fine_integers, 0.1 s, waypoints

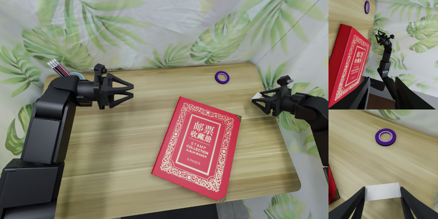R 506 -381 77, 59 42 -69, 53 -85 -6, 54. L 503 124 210, 2 -99 -16, 21 -16 97, 39. Camera 285 61 620, 35 -8 -93, -10 -99 5
50615,-38051,7724,-25734,-7071,-10638,5427,50338,12441,20991,17253,1947,-1354,3881

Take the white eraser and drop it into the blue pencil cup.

50871,-37300,12099,-25560,-7306,-10856,4044,50371,12422,20932,17273,1931,-1367,3900
